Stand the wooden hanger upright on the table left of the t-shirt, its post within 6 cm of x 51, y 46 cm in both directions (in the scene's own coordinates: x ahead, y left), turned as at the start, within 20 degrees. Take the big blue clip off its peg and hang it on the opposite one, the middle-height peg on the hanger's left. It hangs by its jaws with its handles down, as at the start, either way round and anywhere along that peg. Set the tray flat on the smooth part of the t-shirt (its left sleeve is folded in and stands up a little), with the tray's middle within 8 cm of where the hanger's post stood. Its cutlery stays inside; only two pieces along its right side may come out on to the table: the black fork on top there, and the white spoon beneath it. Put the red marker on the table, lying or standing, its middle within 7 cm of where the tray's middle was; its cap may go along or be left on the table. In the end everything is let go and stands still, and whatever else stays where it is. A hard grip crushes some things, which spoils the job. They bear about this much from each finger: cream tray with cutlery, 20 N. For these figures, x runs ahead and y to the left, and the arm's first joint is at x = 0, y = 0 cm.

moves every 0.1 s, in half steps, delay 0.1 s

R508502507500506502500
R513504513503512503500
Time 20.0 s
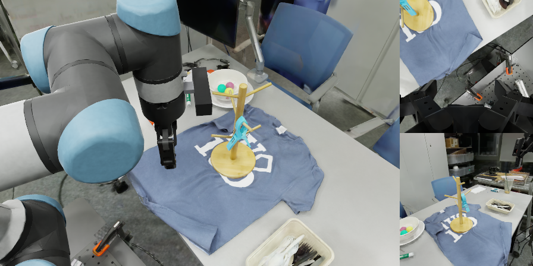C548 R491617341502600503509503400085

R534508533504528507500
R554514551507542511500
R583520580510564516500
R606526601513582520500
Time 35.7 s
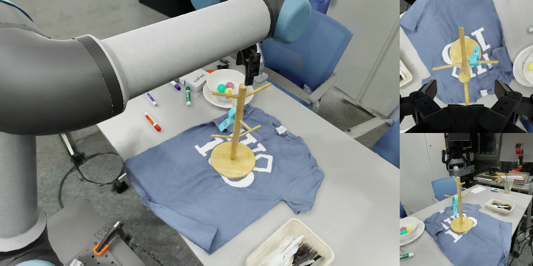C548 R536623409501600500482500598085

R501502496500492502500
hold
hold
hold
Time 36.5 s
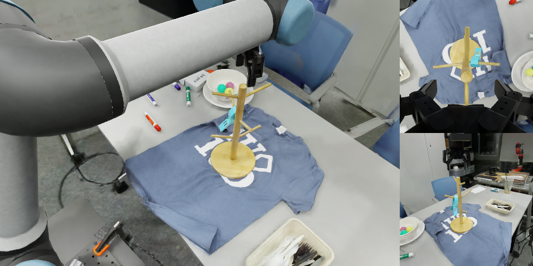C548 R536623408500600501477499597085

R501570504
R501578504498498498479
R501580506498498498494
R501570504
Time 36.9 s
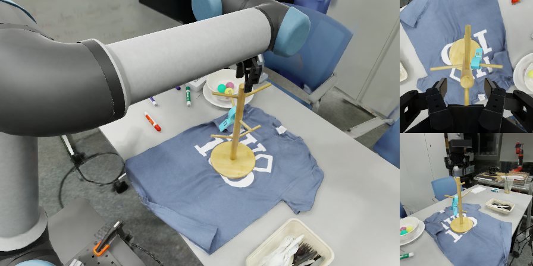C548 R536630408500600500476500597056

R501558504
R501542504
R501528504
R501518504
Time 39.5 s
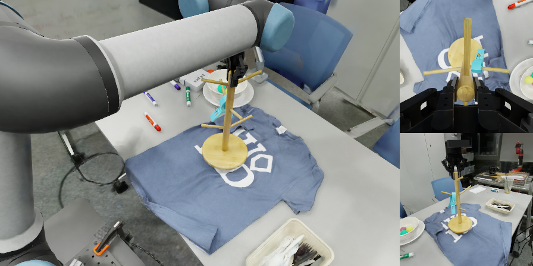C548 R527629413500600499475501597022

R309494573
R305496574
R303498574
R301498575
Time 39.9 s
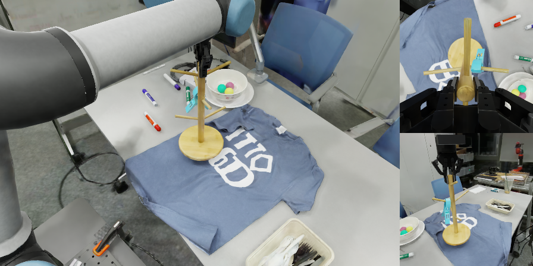C548 R505628422500600499475501597022

R301500575
R301500575
R301500575
R303500574
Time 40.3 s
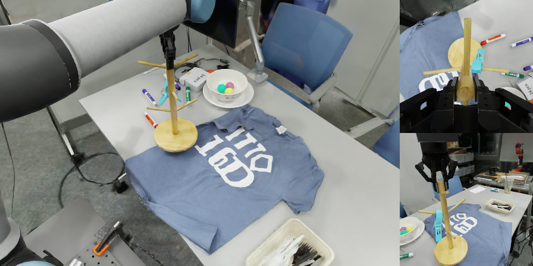C548 R481628432500600499475501597022

R304502576
R304502576
R304502576
R308504575
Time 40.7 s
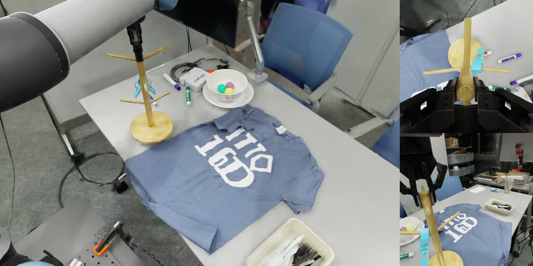C548 R457628441501600500475501597022

R311504573
R340520562
R366536552
R407546535
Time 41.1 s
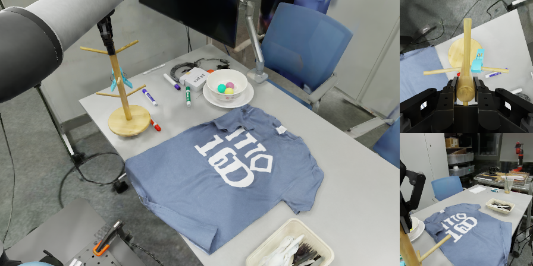C548 R435628450501600500475501597022

R442552523
R468540513
R483530508
R493520504
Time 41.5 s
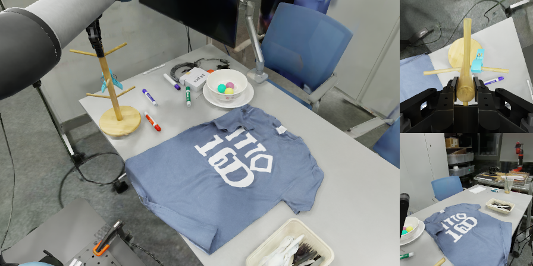C548 R426633453501600500475501597022

R496514501
R498510500
R500508498
R500506498
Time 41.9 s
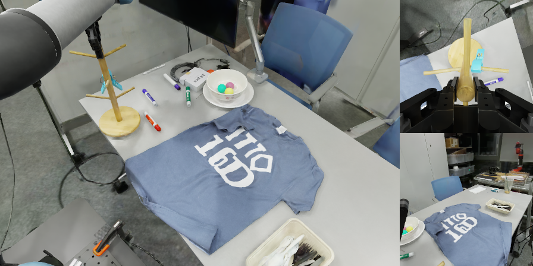C548 R426635453501600500475500597022

R500504498
hold
hold
hold
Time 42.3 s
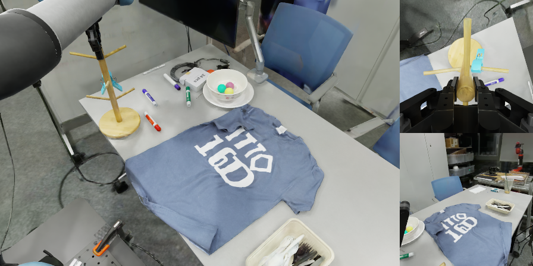C548 R426635453501600499475501597022

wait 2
R500504502
R500508502
R500512502
R500516500
R500518500
R500518500
R500514500500500500528
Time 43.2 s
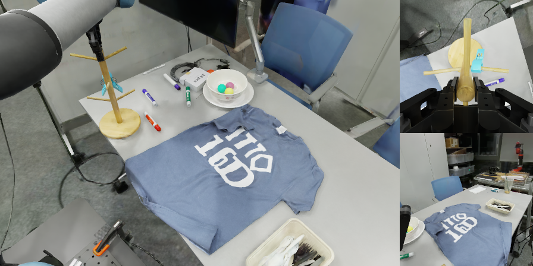C548 R426637453501600500475501597022

R500508500500500500528
R500504500500500500528
R500502500500500500528
R500500500500500500527
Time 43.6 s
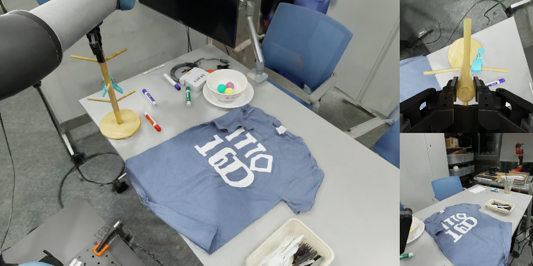C548 R426638453501600500475501597031

R500500500500500500511
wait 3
R500488500
R500474500
R502436498
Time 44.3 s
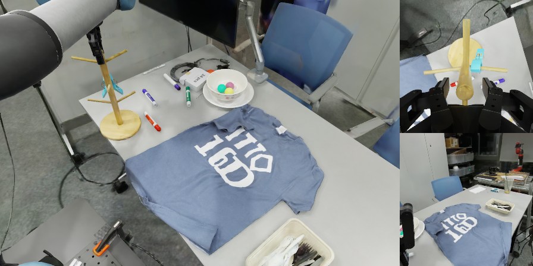C548 R426638453501600500475501597050

R503402497
R522392481500500500495
R541394462502500500495
R579428429502500500495
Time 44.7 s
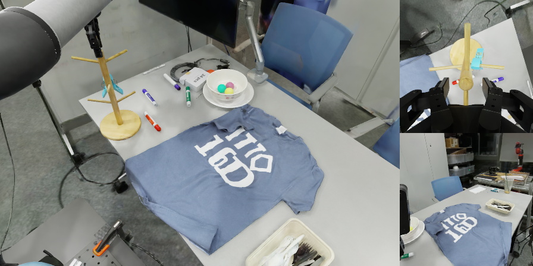C548 R426630453501600499475501597050

R609460400
R636494374498498498500
R652518356495496497500
R663538347491494496500
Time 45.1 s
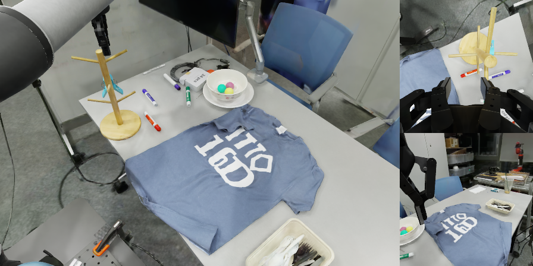C548 R438625442501600499475501597045

R668552342488492492500
R667566340484490491500
R667576340481488490500
R666586342477486489500
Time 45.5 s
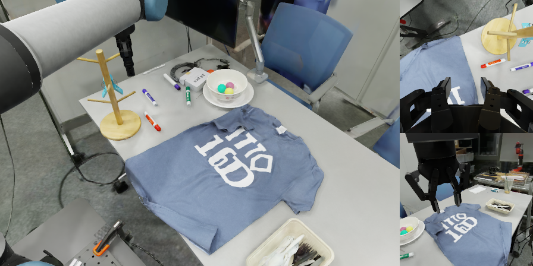C548 R458631424503600494472507596045

R662594345475484487500
R660600346472482486500
R659606348470480484500
R659608348468480485500
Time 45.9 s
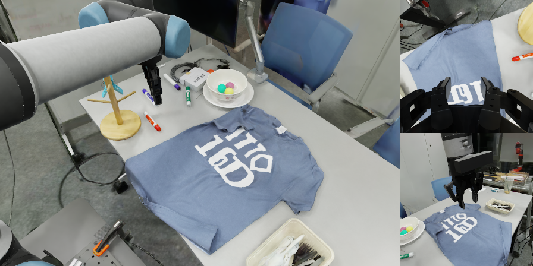C548 R477643405509598484467518593045

R657610348467480483500
R657610350467480483500
R657614350468480485500
R657614350468480485500
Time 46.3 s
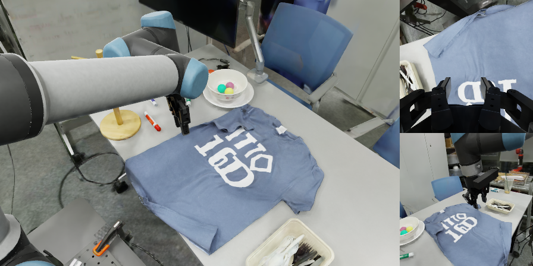C548 R496656388518594472461533586045

R657616348466480485500
R657616348466480485500
R657614348466480485500
R655614349466480485500
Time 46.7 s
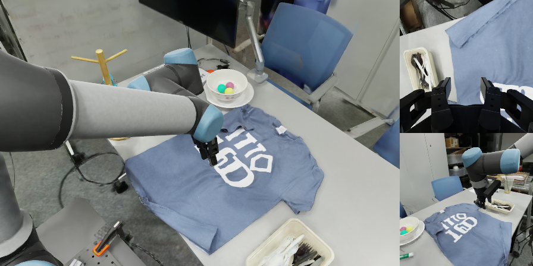C548 R516671370526588461457547577045

R655614349466480485500
R643604362470480484500
R630596373472482486500
R601574400477486489500
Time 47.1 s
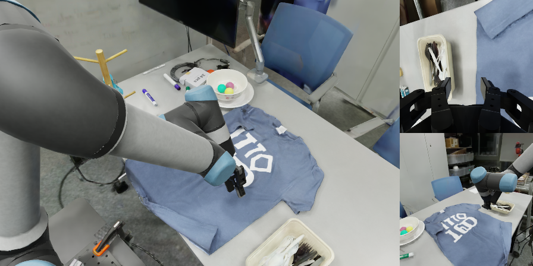C548 R534684353536581453454559566045

R577556422482490492500
R550536448489494494500
R530520469493496497500
R516510482
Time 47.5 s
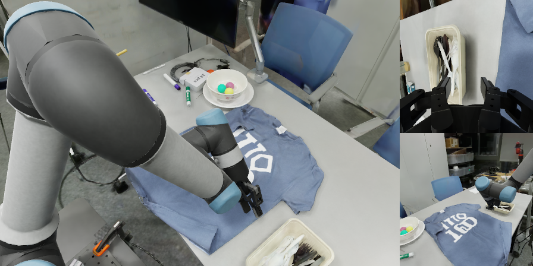C548 R544692343541575449453566559045

R508504490
R505502495
R503500495
hold
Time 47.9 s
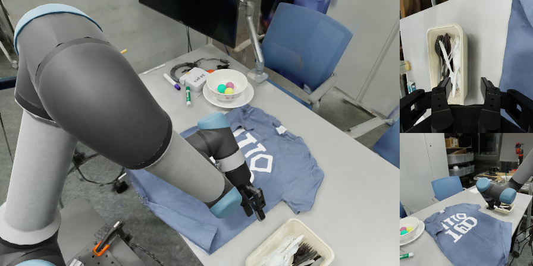C548 R546693341542575448453567558045

hold
hold
hold
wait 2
R509510496500500500482
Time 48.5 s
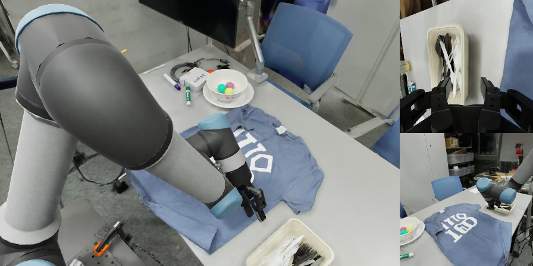C548 R546693341542574448453567558045

R518520490500500500482
R538542475500500500482
R553562462
R561576452500500500490
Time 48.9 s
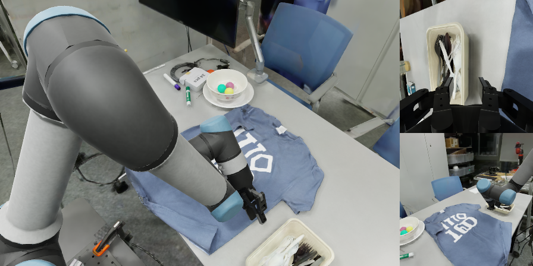C548 R548695339542574448453567558032

R561586443
R554578447
R545568453
R535554464
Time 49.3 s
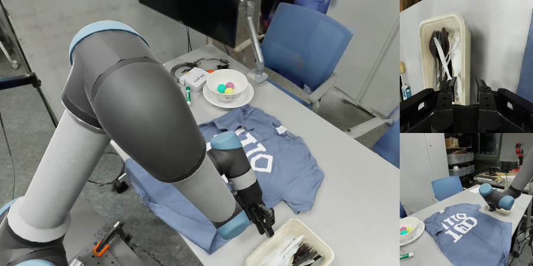C548 R555705333542574448453567557027

R528544471
R521530483
R514518491
R507508496502500498485
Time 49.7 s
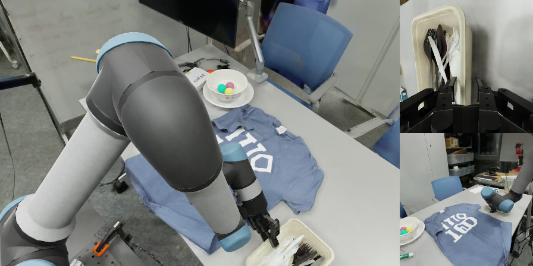C548 R558710329542574448453567557027

R504502501502500498485
R503500503500500500485
hold
R500500502500500500492
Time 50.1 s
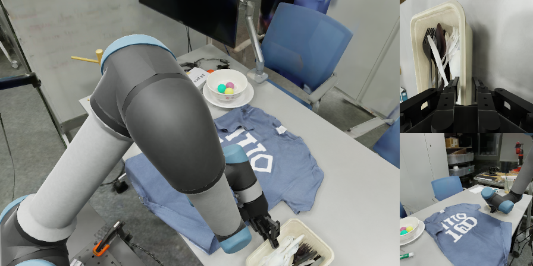C548 R558711329542574448453567558016

hold
hold
hold
hold
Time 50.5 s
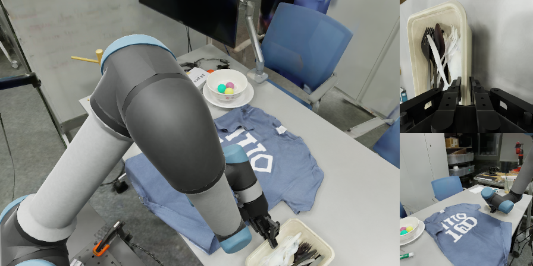C548 R558711329542574448453567558012

R502490502
R502482502
R502460502
R500440502
R500436500
R498440500
R498456498
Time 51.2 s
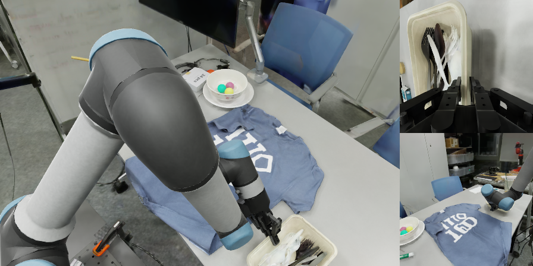C548 R559705329542574448453567558012

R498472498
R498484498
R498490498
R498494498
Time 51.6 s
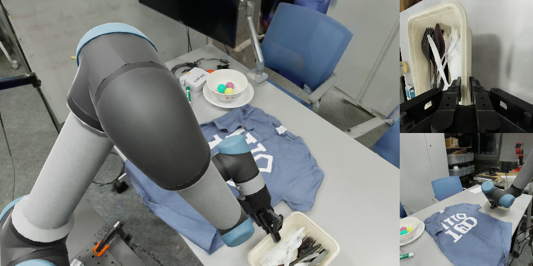C548 R559702329542574448453567558012

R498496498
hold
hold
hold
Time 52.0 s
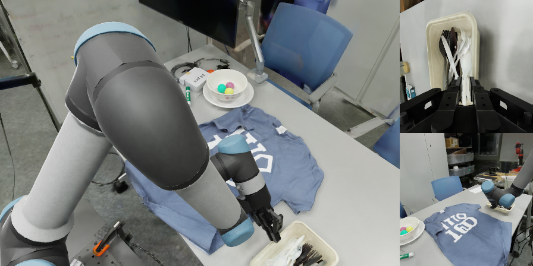C548 R559701329542574448453567558012

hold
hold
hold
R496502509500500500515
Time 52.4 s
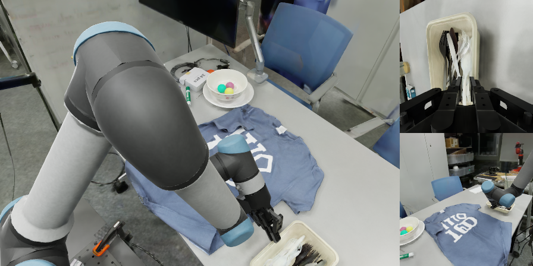C548 R558701329542574448453567558012

R490506519500500500515
R490514521500500500515
R494522520500500500515
R505536505500500500508
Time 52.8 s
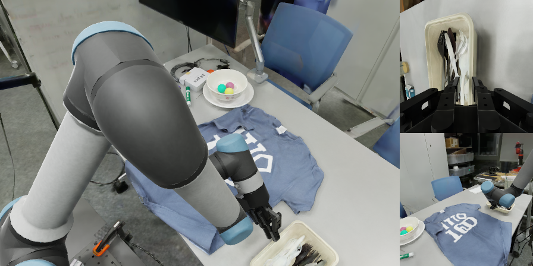C548 R557701330542574448453567558023

R516548488
R522550479
R525550474
R523544474
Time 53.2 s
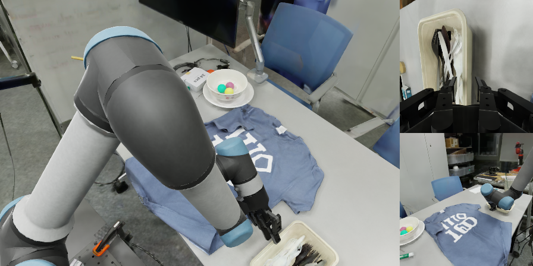C548 R558706330542574448453567558027

R521536477
R515526484
R512518489
R507510496500500500484
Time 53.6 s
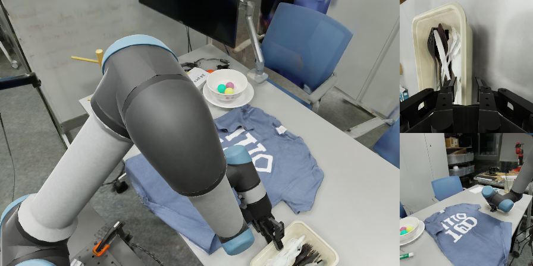C548 R561710327542574448453567558027

R504506499500500500484
R502504502500500500484
hold
R502504500500500500492
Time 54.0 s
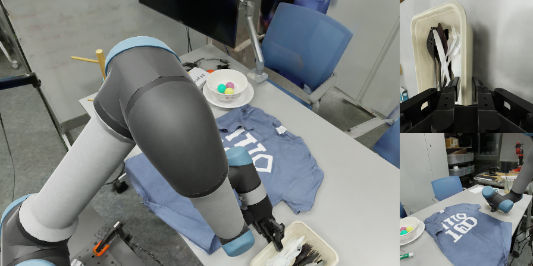C548 R561711327542574448453567558016

hold
hold
hold
hold
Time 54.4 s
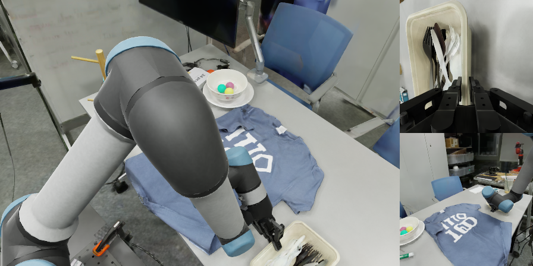C548 R561711327542574448453567558011

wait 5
R500490500
R500480500
R500458500
R500438500
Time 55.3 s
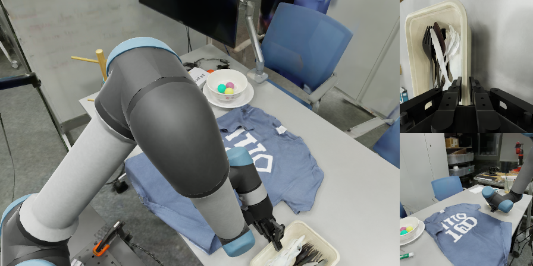C548 R561711327542574448453567558012

R498436500
R498440500
R498456500
R498470500
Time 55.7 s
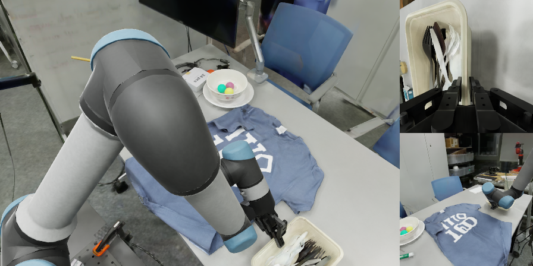C548 R562704327542574448453567558012

R498482500
R498488500
R498494500
hold
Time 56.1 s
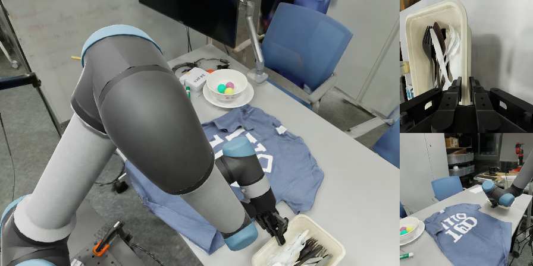C548 R562701327542574448453567558012

hold
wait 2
R496502509
R494502518
R481502543
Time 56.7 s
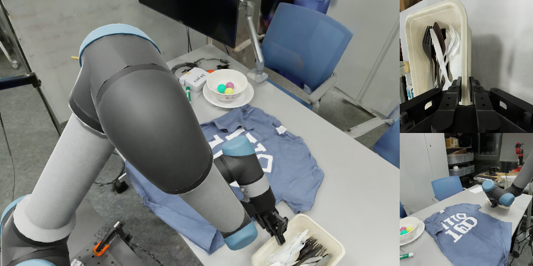C548 R561701327542574448453567558012

R472500568
R457500604502500502500
R447498633
R437496657
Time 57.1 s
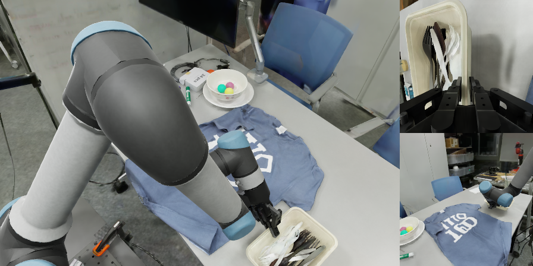C548 R558701335542575448453567558012

R428496676
R425496687502500502500
R422496691
R418498694
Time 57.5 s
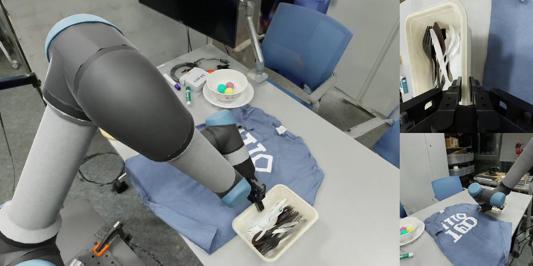C548 R549701355541575449453566559012

R416500695503500503500
R416502695
R416502695
R419504690
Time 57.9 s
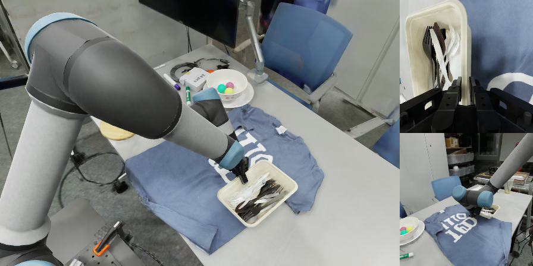C548 R540700378541576450452565559012

R420504684503500503500
R432518656
R443532631
R459548591
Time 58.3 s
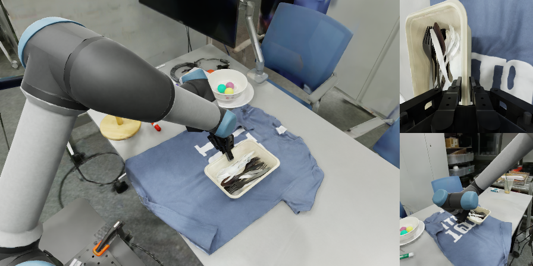C548 R531701400540577450451564560012

R473560561
R485558534
R492552518
R496538509
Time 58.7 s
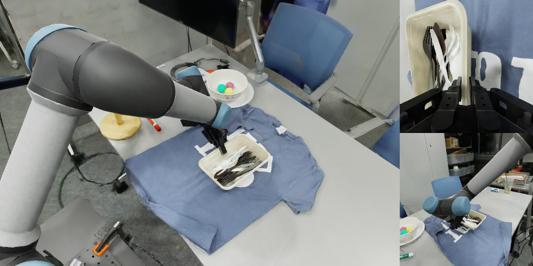C548 R527706408540577451451563560012

R499526506
R501516504500500500515
R501508504500500500515
R500506502500500500515
